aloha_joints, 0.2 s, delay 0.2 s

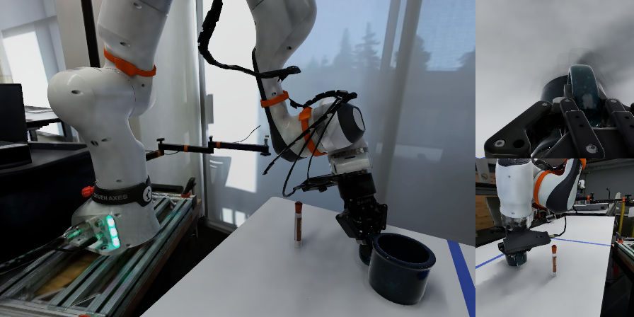R joints 0 26 6 -127 -67 151 120, 567 14 50, 25 -38 -89, 83 56 0, 25. Camera 357 -493 399, -16 94 -30, 99 17 0
[-0.006, 0.454, 0.097, -2.216, -1.162, 2.641, 2.096, 0.29]

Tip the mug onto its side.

[-0.030, 0.378, 0.121, -2.244, -1.044, 2.622, 1.982, 0.00]
